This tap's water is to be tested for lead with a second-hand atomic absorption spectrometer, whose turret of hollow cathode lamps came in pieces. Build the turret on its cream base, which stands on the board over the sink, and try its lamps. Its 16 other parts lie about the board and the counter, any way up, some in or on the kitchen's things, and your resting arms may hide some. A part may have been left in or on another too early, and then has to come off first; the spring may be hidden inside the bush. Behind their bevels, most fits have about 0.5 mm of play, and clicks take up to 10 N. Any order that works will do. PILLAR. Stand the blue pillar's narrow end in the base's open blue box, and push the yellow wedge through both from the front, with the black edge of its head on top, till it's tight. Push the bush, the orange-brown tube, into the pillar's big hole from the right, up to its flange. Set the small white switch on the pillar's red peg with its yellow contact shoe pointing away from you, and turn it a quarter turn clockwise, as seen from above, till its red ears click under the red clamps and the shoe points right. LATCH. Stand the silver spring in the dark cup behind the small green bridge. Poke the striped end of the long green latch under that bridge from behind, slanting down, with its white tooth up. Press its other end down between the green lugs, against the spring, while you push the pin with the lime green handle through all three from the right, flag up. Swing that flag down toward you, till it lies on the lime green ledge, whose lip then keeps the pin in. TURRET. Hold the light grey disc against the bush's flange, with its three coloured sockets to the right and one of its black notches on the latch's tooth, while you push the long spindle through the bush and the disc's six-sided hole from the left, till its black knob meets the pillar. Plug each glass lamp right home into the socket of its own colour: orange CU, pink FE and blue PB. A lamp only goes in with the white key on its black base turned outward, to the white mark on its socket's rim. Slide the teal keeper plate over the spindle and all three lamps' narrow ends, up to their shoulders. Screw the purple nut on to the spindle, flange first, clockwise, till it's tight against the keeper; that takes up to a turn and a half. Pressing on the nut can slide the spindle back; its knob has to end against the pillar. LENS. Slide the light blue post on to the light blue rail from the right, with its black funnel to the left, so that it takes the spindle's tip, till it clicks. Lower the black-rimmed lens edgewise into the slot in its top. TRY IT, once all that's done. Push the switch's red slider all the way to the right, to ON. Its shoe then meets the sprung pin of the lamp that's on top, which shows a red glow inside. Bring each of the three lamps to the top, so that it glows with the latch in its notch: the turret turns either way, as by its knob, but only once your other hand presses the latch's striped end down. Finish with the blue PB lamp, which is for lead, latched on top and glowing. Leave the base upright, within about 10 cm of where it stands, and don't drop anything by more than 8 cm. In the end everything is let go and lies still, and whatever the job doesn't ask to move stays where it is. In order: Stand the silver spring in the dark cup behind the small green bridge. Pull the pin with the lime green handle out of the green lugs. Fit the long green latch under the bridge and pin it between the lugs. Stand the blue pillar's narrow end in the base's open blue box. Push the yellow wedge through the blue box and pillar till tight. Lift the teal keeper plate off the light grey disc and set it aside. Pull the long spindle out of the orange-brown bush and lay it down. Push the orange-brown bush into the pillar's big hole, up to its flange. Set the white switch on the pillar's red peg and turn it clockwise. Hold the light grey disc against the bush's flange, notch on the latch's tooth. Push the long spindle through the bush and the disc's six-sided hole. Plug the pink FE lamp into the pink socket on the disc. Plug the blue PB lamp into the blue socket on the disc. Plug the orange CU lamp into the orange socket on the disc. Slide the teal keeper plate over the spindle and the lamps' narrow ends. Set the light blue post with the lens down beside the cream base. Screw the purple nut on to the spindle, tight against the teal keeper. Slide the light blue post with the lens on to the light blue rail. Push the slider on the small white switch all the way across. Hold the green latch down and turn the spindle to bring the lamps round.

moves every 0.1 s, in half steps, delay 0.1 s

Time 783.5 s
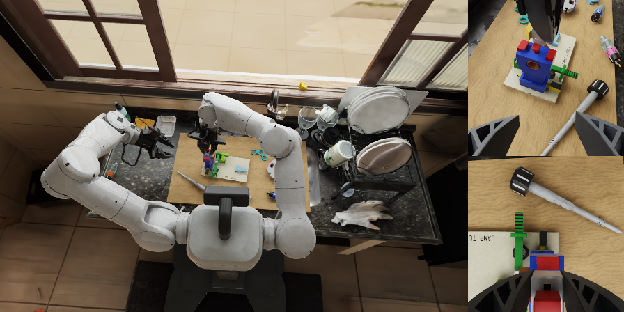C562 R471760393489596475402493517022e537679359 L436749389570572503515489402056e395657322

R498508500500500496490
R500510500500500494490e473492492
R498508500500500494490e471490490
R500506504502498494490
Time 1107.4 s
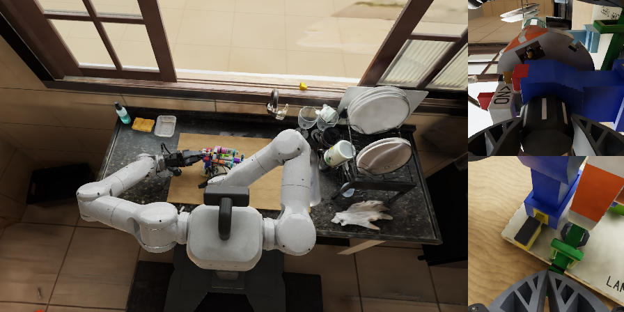C562 R476792375481581555595500533000e551696365 L465773397598499521500600504041e379725325

L500496504520498497490
L500496504520500497490
L500496504518500495490
L500496506518498495490
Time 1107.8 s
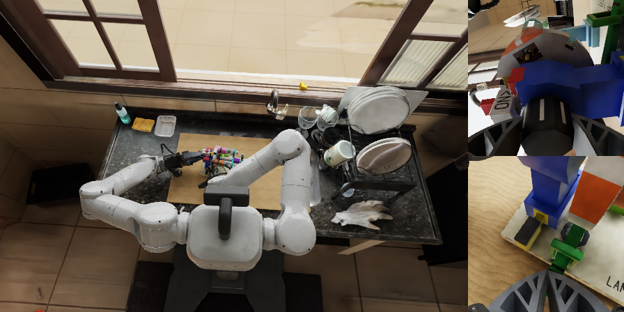C562 R476792375481581555595500533000e551696365 L465773397598494521502599517041e380726327

L500496506520498497490
L500496506520498497490
L500496506520498495490
L500496506520498495490
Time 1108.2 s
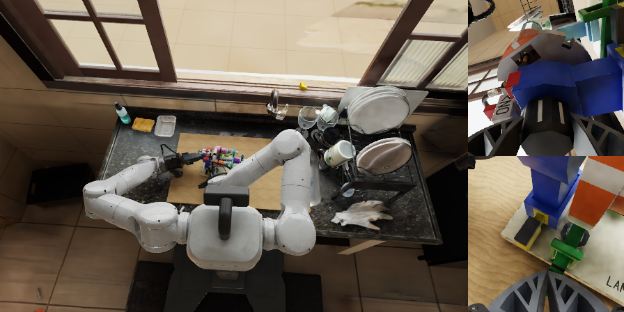C562 R476792375481581555595500533000e551696365 L465773397597489520505595530042e382728328

L500494506520500497490
L500494506520500497490
L501494508512498497490
L501494508
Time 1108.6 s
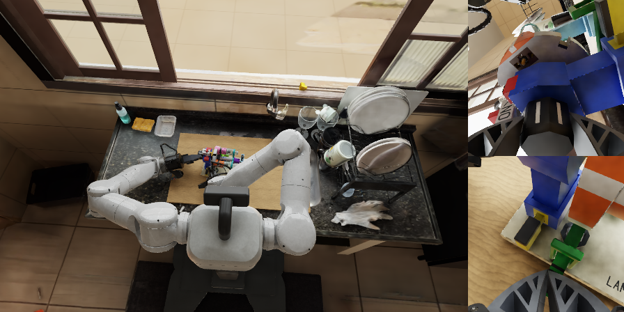C562 R476792375481581555595500533000e551696365 L465774397597484517507591541042e383730330

L501494508
L501494508
L501494508
L501494508
L501494508
L501494508
L501494508
L501494508
L501494508
L501494508
L501494508
L501494508502498498515
L501494508502498498515
L501494508500498500513
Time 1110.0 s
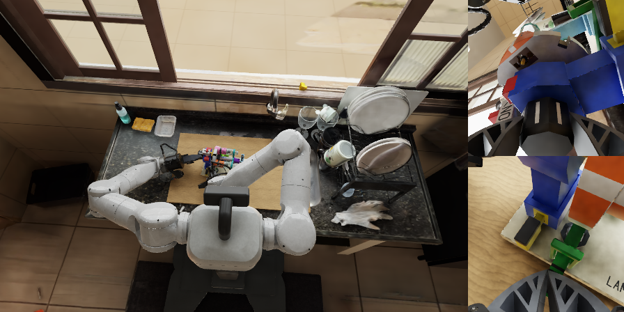C562 R476792375481581555595500533000e551696365 L465773397597484518507590542048e384731330

L498496502
L498494500
hold
hold
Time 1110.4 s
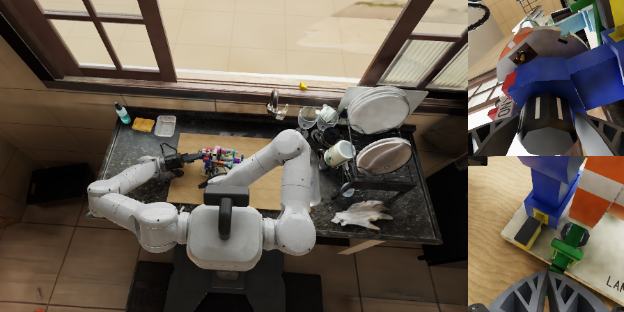C562 R476792375481581555595500533000e551696365 L465773398597484518507590542056e383730330

L500500500486500501500
L500500500470500504500
L500500500464500507500
L498500498465500509500
L500500498465500509500
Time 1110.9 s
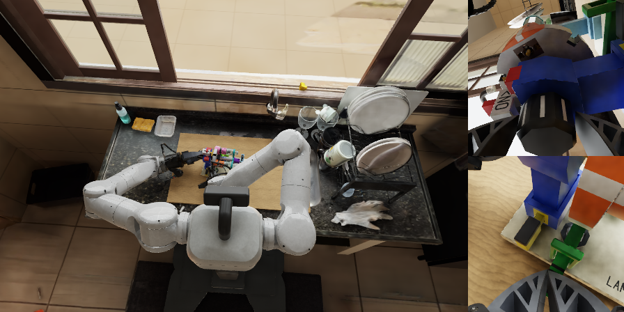C562 R476792375481581555595500533000e551696365 L465773398597491521504597522056e381727328

L498500498464500507500
L500498498466500506500
L498500500466500506500
L498498500464500507500
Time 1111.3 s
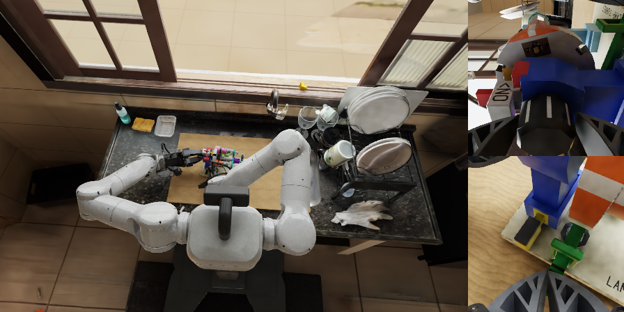C562 R476792375481581555595500533000e551696365 L465774398598502522499600495056e379723325

L500500498464500507500
L500498498466500506500
L500500498466502506500
L500498500464502507500
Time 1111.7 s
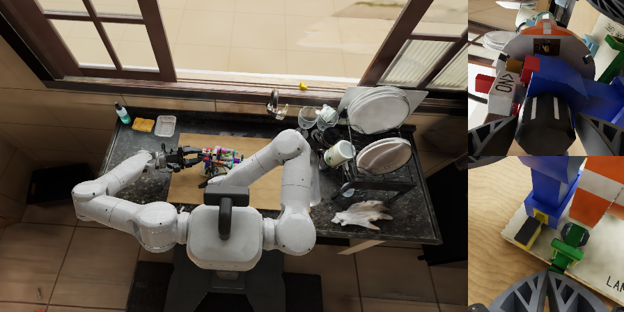C562 R476792375481581555595500533000e551696365 L465774398597512520495595469056e378720324

L500498500465500509500
L500496498467500508500
L500496498466500506500
L500496500466502506500e503476518
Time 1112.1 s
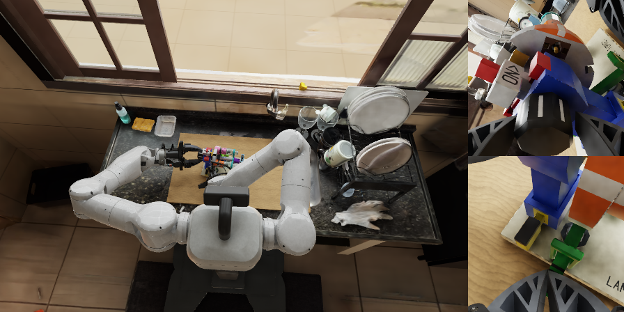C562 R476792375481581555595500533000e551696365 L465774398596522516490583445056e377716325

L500498500466502506500e505478520
L500496504467500508500
L502498502464500507500
L502498500464502507500
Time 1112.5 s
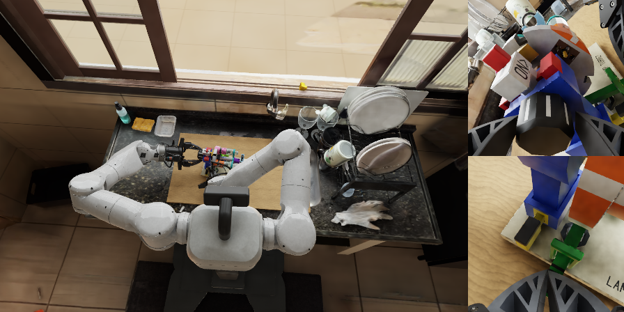C562 R476792375481581555595500533000e551696365 L465774397595530509487565425056e378712328

L502500500466502506500
L502498502466500506500
L500500500465500509500
L500500500464502507500
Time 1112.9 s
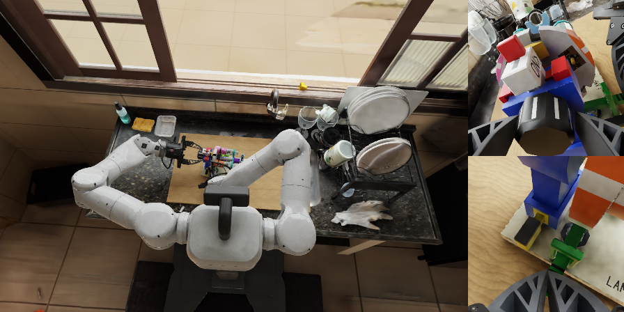C562 R476792375481581555595500533000e551696365 L465774397594535500484542410056e380711333

L502500500466502506500
L502502500467502508500
L502500500464502507500
L502500500480500503460
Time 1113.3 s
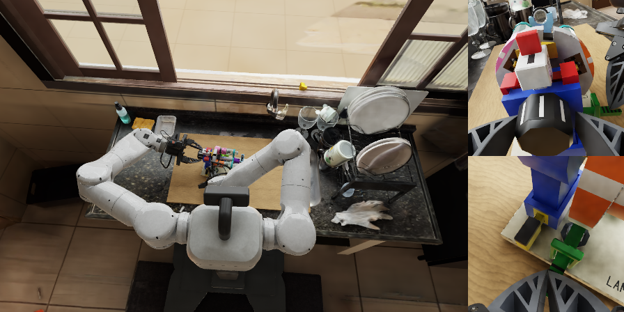C562 R476792375481581555595500533000e551696365 L465774397592539490482516403056e383710337

L502502500496500502460
L500504498500500500460
L500504498498500500461
L500504498498500500461
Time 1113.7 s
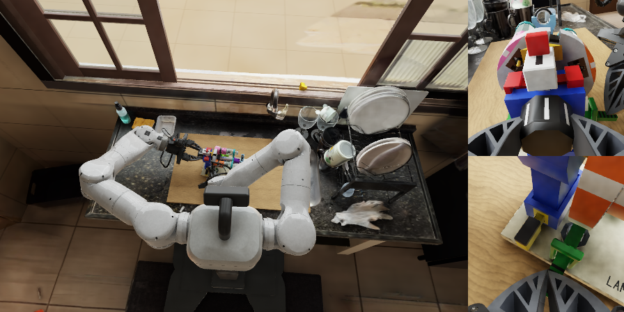C562 R476792375481581555595500533000e551696365 L465774397591539488482511402040e384710339

L498502498500500500461
L498502498508500499490
L500502498516500497490
L500502500520500497490
L500502500520500497490
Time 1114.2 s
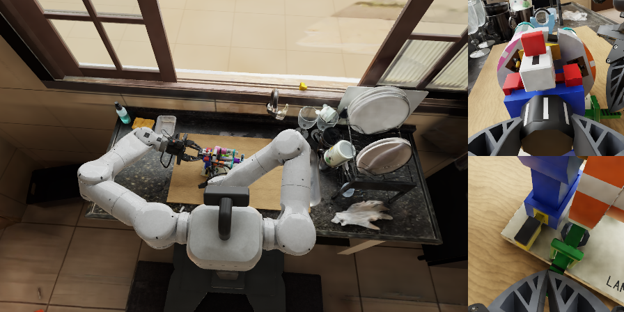C562 R476792375481581555595500533000e551696365 L465774397592538491483518403040e383710338

L498502500520500497490
L498502500520500497490
L500502500522500496490
L500500500522500496490
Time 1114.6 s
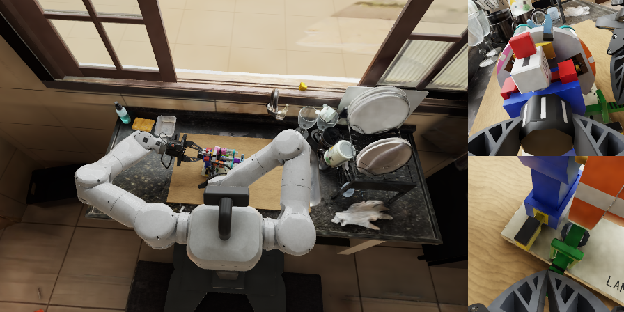C562 R476792375481581555595500533000e551696365 L465774397593536496483533407041e381710335

L498500500520500497490
L498502500520500497490
L498502500520500497490
L498502500520498499490
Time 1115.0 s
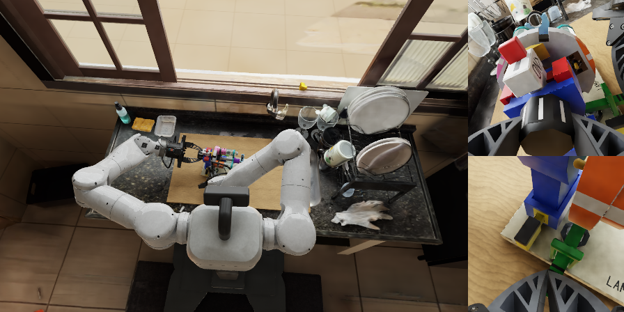C562 R476792375481581555595500533000e551696365 L465774397594534501484547413042e380711332

L498502500510498499490
hold
hold
hold
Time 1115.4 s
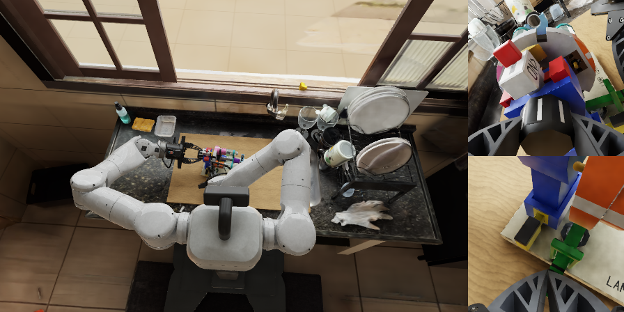C562 R476792375481581555595500533000e551696365 L465774397594533504485553417042e379711331

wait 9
L500502500486500503490
L500502500472500506490
L500502500468502506490
L500502498468502506490
L500502500490500505490
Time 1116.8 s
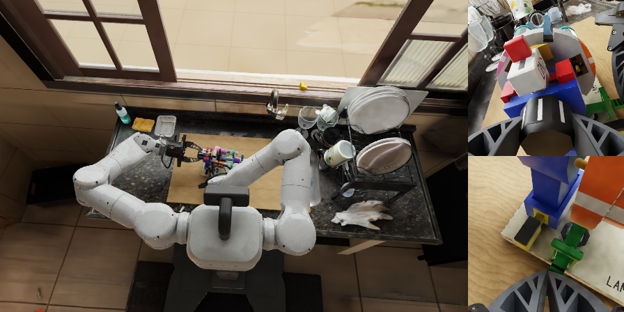C562 R476792375481581555595500533000e551696365 L465774397593536497484536408042e381710334

L500502500510500501490
L500502500518500497490
L500502500520500497490
L500502500520498497490
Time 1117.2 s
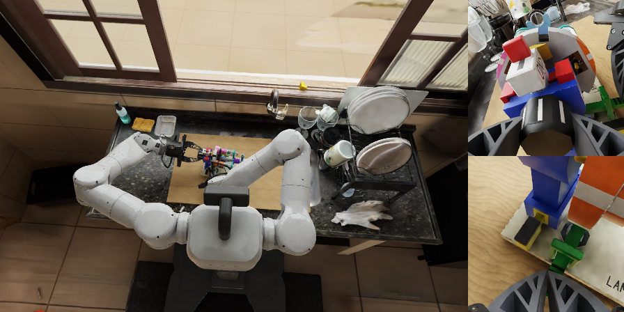C562 R476792375481581555595500533000e551696365 L465774397593535499483541410042e381710333

L500502500520498497490
L500502500520500497490
L500502500520500497490
L500502500520498497490
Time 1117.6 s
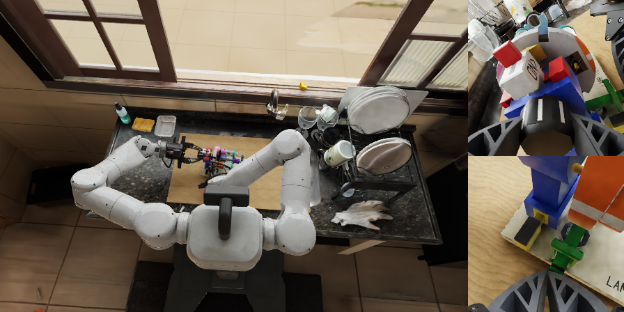C562 R476792375481581555595500533000e551696365 L465774397594533504484555418042e379711331

L500502500518498497490
L500502500518500497490
L500500500520500497490
L500502500512498499490e495514486
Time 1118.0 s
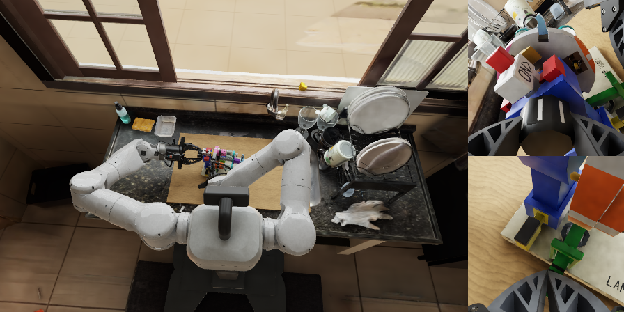C562 R476792375481581555595500533000e551696365 L465774397595529508486567427042e378712329

Le497510490
hold
hold
hold
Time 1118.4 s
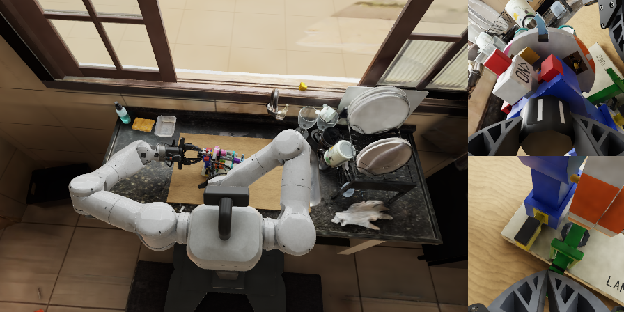C562 R476792375481581555595500533000e551696365 L465774397595528510487569429042e378713328

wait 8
L500502500486500503490
L500502500472500504490
L500500500472500506490
L500502500476500506490
L500502500496500502490
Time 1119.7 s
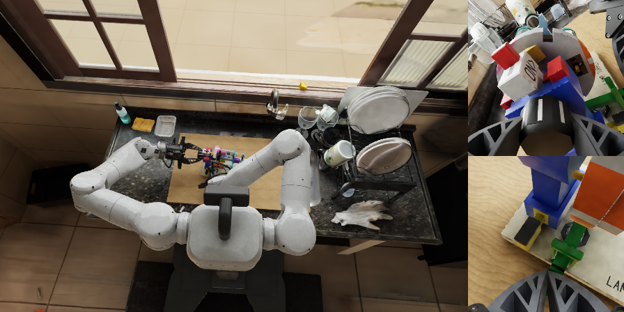C562 R476792375481581555595500533000e551696365 L465774397595532505486556418042e379713329

L500502500514500499490
L500502500520500497490
L500502500518500497490
L500502500518500497490
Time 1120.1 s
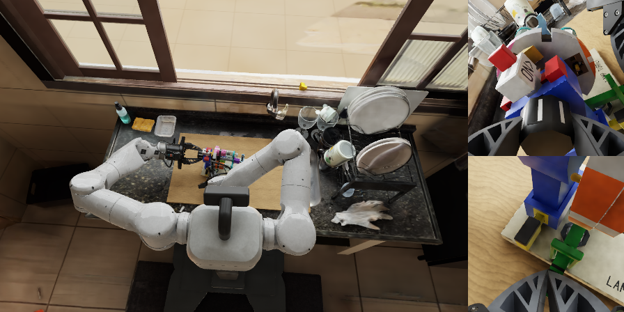C562 R476792375481581555595500533000e551696365 L465774397595530507486563423042e378713329

L500502500520498497490
L500502502520498497490
L500502502518500497490
L500500502518500497490
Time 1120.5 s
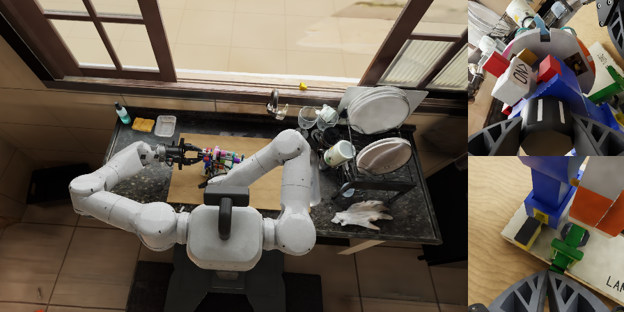C562 R476792375481581555595500533000e551696365 L465774397596526511487573433042e378714327

L500500502518498497490e497514486
L500502502520498497490e497516486
L500502500520498497490
L500500502510498497490
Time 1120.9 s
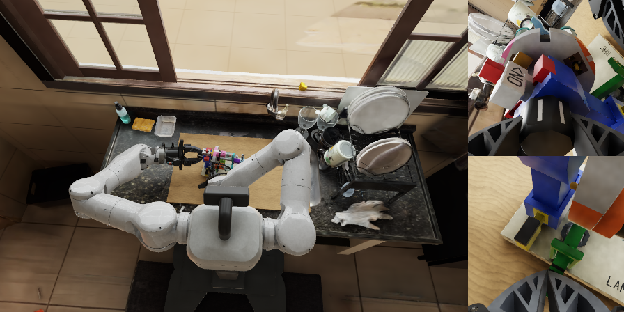C562 R476792375481581555595500533000e551696365 L465774397596522514489583445042e377716325

hold
hold
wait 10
R502496500 L500500502494500502490
R502492500 L500500502490500503490
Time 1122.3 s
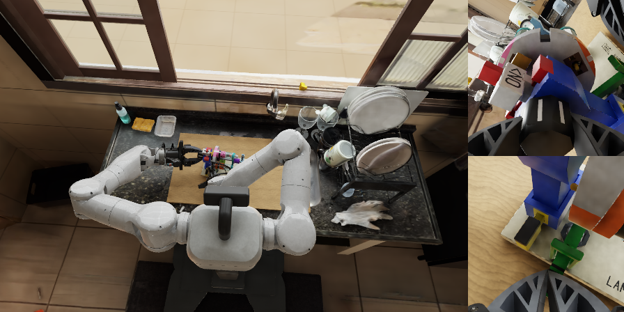C562 R476792375481581555595500533000e551696365 L465774397597521515490583446042e377717325

R502488500 L500500502490500503490
R502486502 L500500502490498503490
R502484502 L500500502492500503490
R500484504 L500500502492500503490
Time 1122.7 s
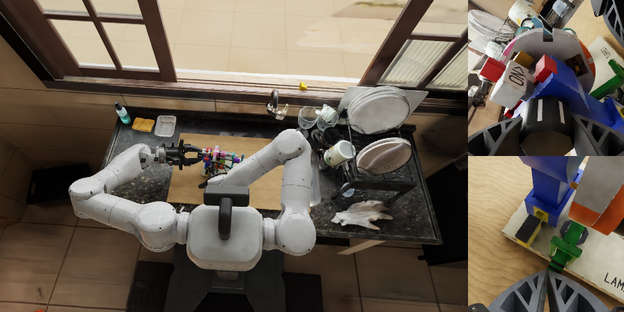C562 R476791374481582554594500533000e551695364 L465773397596524513489579440042e377716325

R498486504 L500502502494500502490
R498486506
R498486506
R498484506 L500502500498500500490
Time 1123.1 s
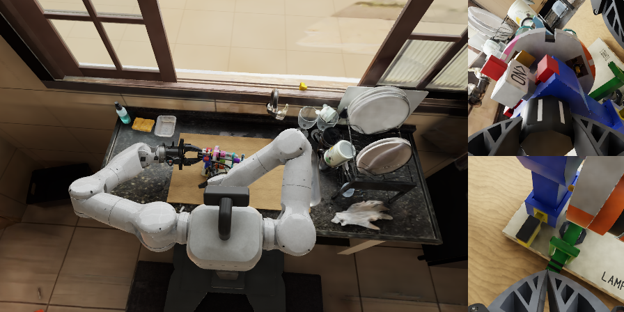C562 R476789374482582554594500533000e551695364 L465773398596525513488577437042e377716326

R498484504
R498484506 L500502500498500502490
R500486506
R500486506 L500502502498500502490
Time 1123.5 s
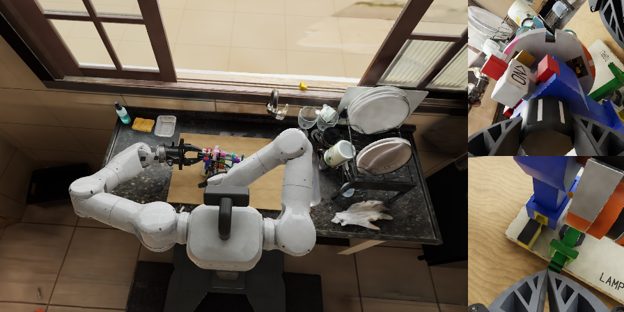C562 R476788374481582554594500533000e552694364 L465773397596525512488576436042e377716326

R498486504
R498484506
R498486506 L500502500498498500490
R498488506 L500502500506498500490
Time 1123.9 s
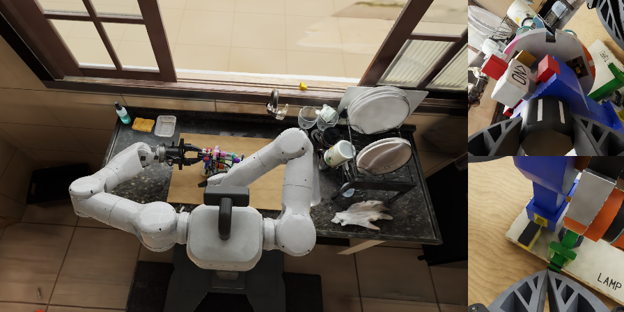C562 R476787374482582554594500533000e552693364 L465773398596525512488576436042e377716326

R498492504 L500500502516500499490
R498492504 L500500502520500497490
R500492504e498486498 L500502502520500497490
R500492504e498488498 L500502500510498497490
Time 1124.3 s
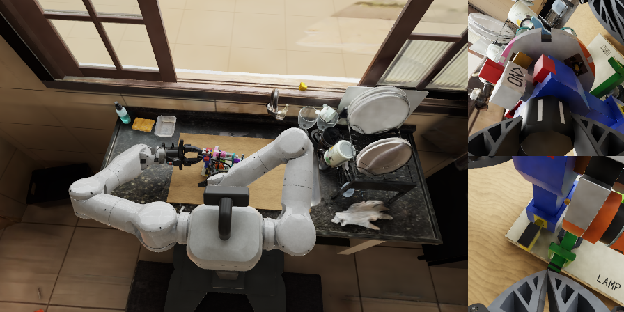C562 R476786374482582554595500533000e552693364 L465773397596522514489583445042e377716325

R498496504
hold
hold
hold
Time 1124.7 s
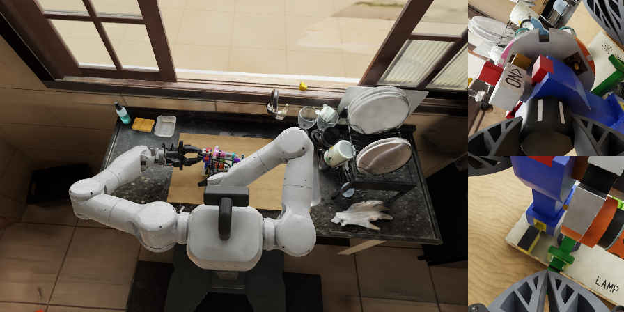C562 R476785375481582554595500533000e552692364 L465773397597521515490584447042e377717325

L500500502504500500490
L500500502508500499490
L500500502508500499490
L500500502508498499490
L500500502510498499490
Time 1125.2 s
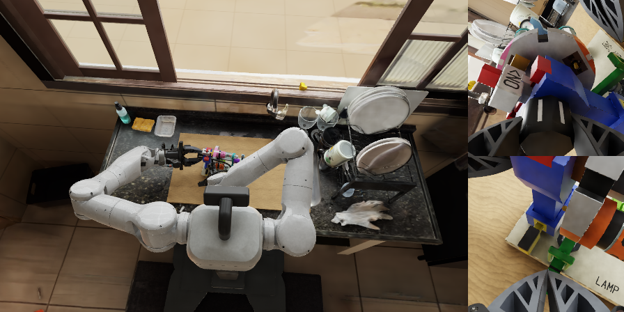C562 R476785375481582554595500533000e552691364 L465773397597519516491587451042e377718324

L500500502510500497490
L500500502510500497490
L500500502510500499490
hold
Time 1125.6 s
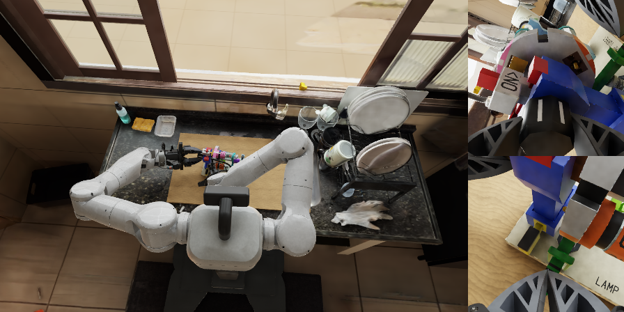C562 R476785375481582554595500533000e552691364 L465773397597517517492590458042e377718324

hold
hold
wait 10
L500500504500498500515
L500500504500498500515
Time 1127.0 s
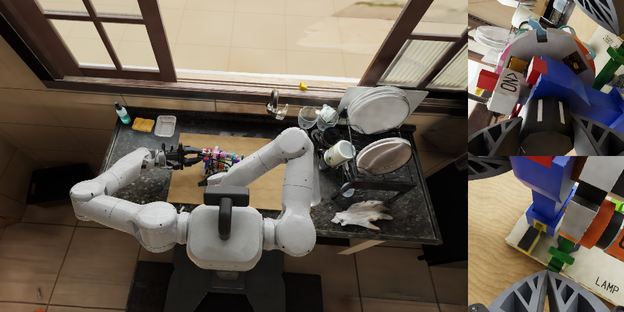C562 R476785375481582554595500533000e552691364 L465774397597516518492591459042e377719324

L500500502500498500513
L504494496
L504494496
L502496498
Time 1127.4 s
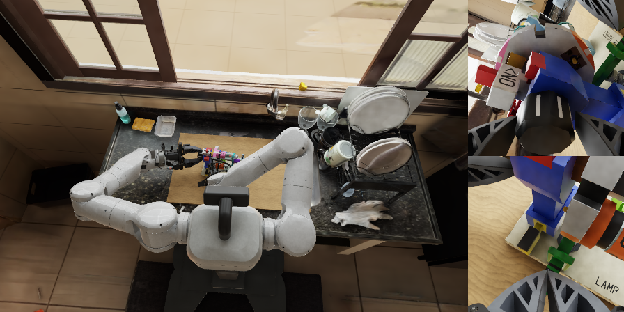C562 R476785375481582554595500533000e552691364 L465774398597517519492591459055e377719324

hold
L500498500486500501500
L500500500470500504500
L500498502468502506500
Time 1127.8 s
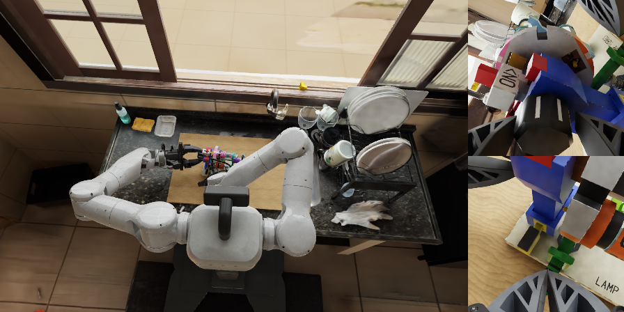C562 R476785375481582554595500533000e552691364 L465774398597519517492587452055e377718324

L502494502468502506500
L502494504468500506500
L502496504468500506500
L502496502468500506500
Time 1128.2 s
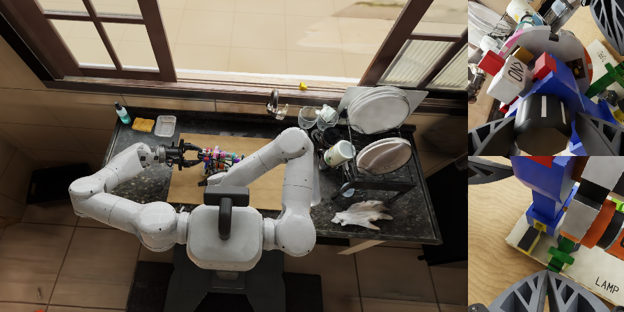C562 R476785375481582554595500533000e552691364 L465774397596527511488572431055e378715326

L502496502468500506500
L500496504468500506500
L500498504468502506500
L502498502468502506500
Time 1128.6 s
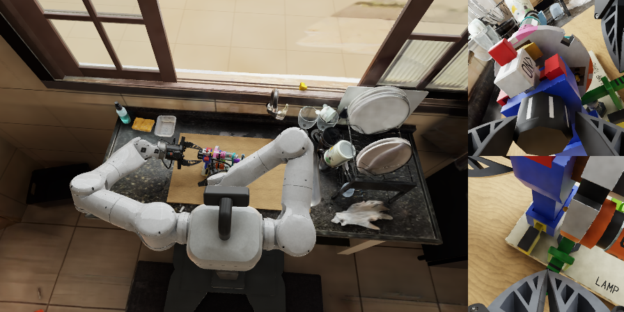C562 R476785375481582554595500533000e552691364 L465774397594533504485552416055e379713329

L502498502466500506500
R500506500 L502498502470500506500
R500510500 L502498504476500506500
R500512500 L502500502480500503500
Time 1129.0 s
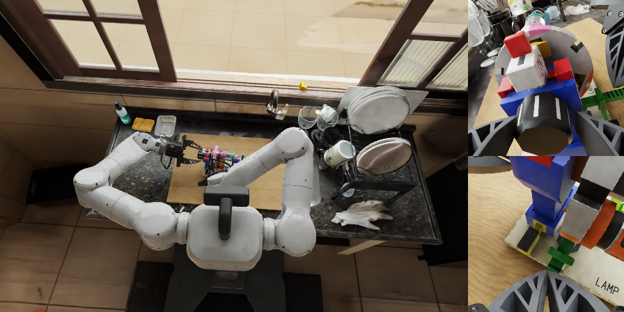C562 R476786375481582555595500533000e552692364 L465774397593537496483531406055e381713333

R500512498 L502500502484500503500
R500512498 L502500500486500503500
R500512498 L502498502488502503500
R500512498 L500500502488502503500
